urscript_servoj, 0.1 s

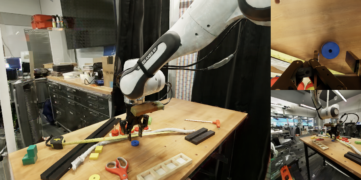R joints 4 20 -2 -114 1 135 12, 611 24 37, 1 0 -100, 19 98 0, 50. Camera 122 471 407, 71 -67 -22, -69 -72 -3
servoj([0.0706, 0.3466, -0.0333, -1.9928, 0.0246, 2.3610, 0.2165])
rq_move(99)

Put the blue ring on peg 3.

servoj([0.0707, 0.3651, -0.0331, -1.9963, 0.0251, 2.3818, 0.2167])
